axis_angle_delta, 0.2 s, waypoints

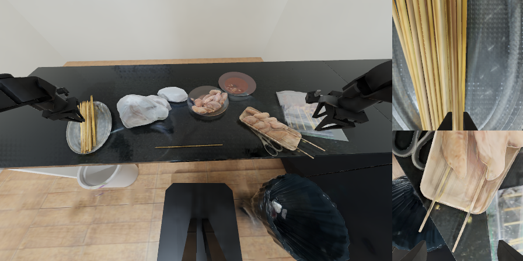R 438 -407 156, 1 -1 -100, 94 -33 1, 55. L 503 541 77, 1 1 -100, 43 -90 0, 8. Base. Camera 218 25 478, 50 0 -87, 0 -100 0

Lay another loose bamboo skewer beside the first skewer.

right gripper: 5.5
left position: 0.0 0.5 -0.1; rotation: 0.45 -0.31 0.84 1.1; gripper: 0.7
